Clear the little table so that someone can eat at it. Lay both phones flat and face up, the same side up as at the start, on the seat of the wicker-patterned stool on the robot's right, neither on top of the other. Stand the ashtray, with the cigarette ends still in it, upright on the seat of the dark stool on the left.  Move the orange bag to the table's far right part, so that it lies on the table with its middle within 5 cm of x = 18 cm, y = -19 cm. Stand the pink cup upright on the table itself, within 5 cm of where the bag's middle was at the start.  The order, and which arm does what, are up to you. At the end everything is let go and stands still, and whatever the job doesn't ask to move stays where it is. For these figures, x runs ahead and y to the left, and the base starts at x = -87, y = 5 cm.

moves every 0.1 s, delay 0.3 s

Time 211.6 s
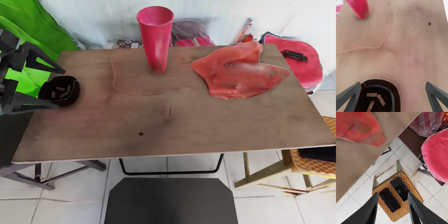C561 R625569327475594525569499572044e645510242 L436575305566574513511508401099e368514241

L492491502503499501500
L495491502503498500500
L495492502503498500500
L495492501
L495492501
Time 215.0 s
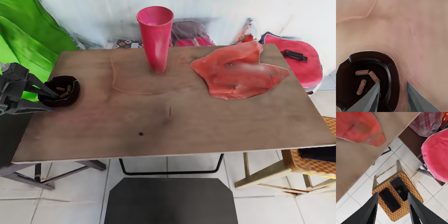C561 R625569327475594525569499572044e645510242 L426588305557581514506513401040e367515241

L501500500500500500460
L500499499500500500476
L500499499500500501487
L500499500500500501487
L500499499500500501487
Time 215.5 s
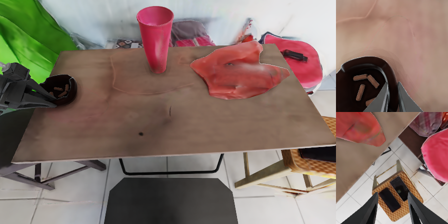C561 R625569327475594525569499572044e645510242 L427588305558581514506512401014e367515241

hold
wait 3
L500489499
L500480499
L499463506502497499490
L497448513503493498490
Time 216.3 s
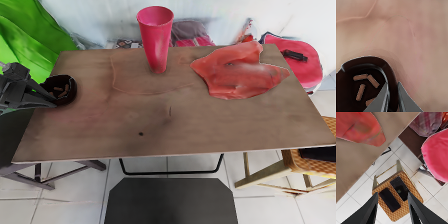C561 R625569327475594525569499572044e645510242 L426588304557581513507511401014e367515241

L485458530505482500490
L478475543505473500490
L474488544503470500490
L475490545503470500490
L478491544502471500490
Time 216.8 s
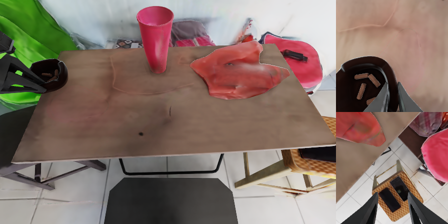C561 R625569327475594525569499572044e645510242 L425576310554582520523509403014e367513239

L481492545502472499490
L484492543502474498490
L481492539502473499490
L474492532502472500490
L472493526502473499490e501508508
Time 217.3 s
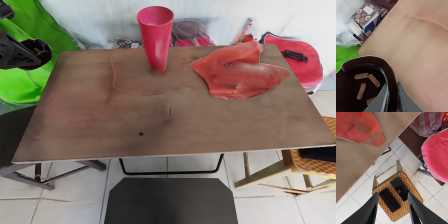C561 R625569327475594525569499572044e645510242 L414574333533582547570511430014e368514242

L464494514502473499490e499507499
L459495505502472498490
L451492487502475499490
L447489474503478500490
L441491461503479501490
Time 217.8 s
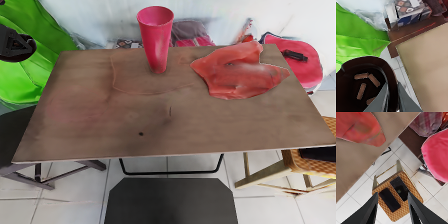C561 R625569327475594525569499572044e645510241 L398576344505582556596512474014e368517245

L450493457503483500490
L462505459502486500490
L468515461501488500490
L480535468499490499490
L482544475500490500490
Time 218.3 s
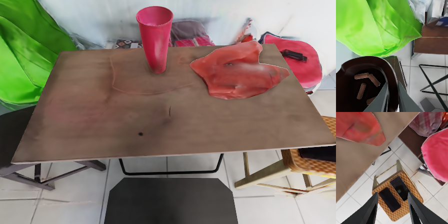C561 R625569327475594525569499572044e645510242 L368576331482581556598512515014e366513233

L489553485499493500490
L491558493499495501490
L493561501500495500490
L492561500499494500490
L488559499499494501490
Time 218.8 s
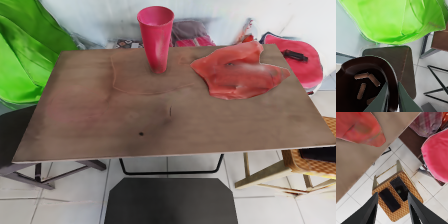C561 R625569327475594525569499572044e645510242 L359598319473581553594511531014e367514233

L486558499500494502490e508540523
L486557499500494502490e510544520
L487555501502493501490
L486541508503494502490
L485534507502496502490
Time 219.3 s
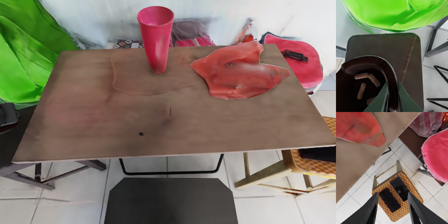C561 R625569327475594525569499572044e645510242 L358632317471583548592511538014e370530248

L486524505502496502490
L485518502502496503490
L488510503502497502490
L489507503502497501490
L491505504502498501490
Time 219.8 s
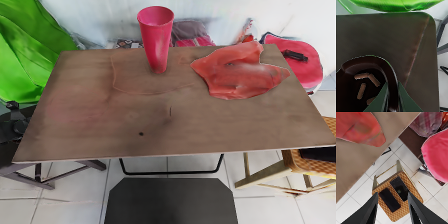C561 R625569327475594525569499572044e645510242 L358654318469582548591510541014e376548256

L491505504
L492502504
L495501502e501505497
L498501501e500504496
hold
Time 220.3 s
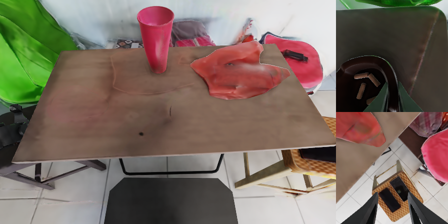C561 R625569327475594525569499572044e645510242 L356659318468581548590511542014e379553258

hold
hold
L501499501500499500527
L500498500500499500527
L501497501501500499522
L501495502501500499505
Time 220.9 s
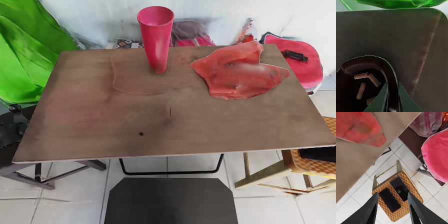C561 R625569327475594525569499572044e645510242 L355659319467581548590511542016e379553257

L500488501
L500480502
L502459503
L508442505502501498500
L515429509504503497500
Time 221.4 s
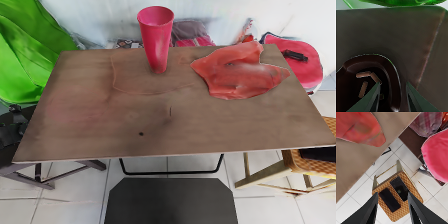C561 R625569327475594525569499572044e645510242 L354659318466581547589513544039e378552256

L521427508504504496500
L527433505504504496500
L526437506504504496500
L525452506503505496500
L521461508504505497500
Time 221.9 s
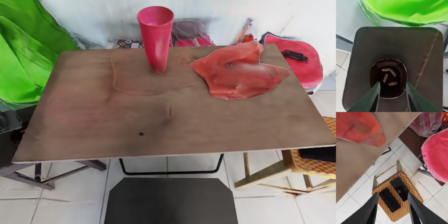C561 R625569327475594525569499572044e645510242 L351634315462581544587515546040e370535248

L518476506503504498500
L515483507503503498500
L514488506503503498500
L513487506503503498500
L513488506503503498500
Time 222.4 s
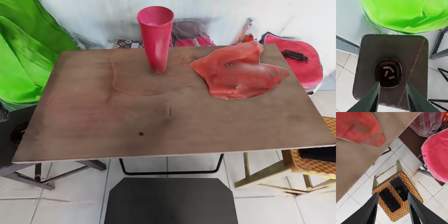C561 R625569327475594525569499572044e645510242 L354620314464582545588513545040e367524241

L512488506503503498500
L508491504
L504494502
L503496501
L502497501
L500498500
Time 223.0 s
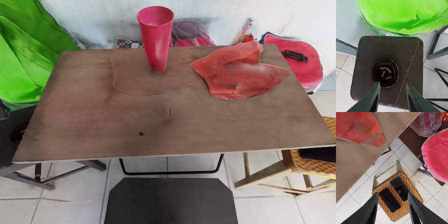C561 R625569327475594525569499572044e645510242 L356618315466581547589511544040e367523241

hold
hold
hold
hold
hold
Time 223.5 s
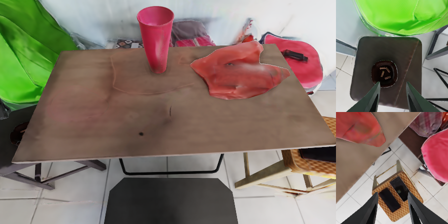C561 R625569327475594525569499572044e645510242 L357617316467581548589511543040e367523240

hold
hold
hold
hold
hold
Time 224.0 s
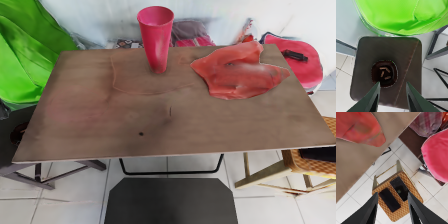C561 R625569327475594525569499572044e645510242 L357617316467581548589511543040e367523240

hold
hold
hold
hold
hold
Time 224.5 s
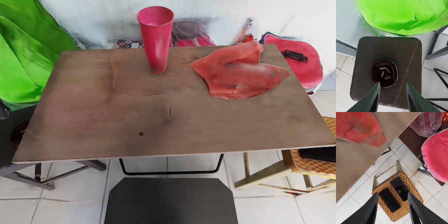C561 R625569327475594525569499572044e645510242 L357617316467581548589511543040e367523240

done
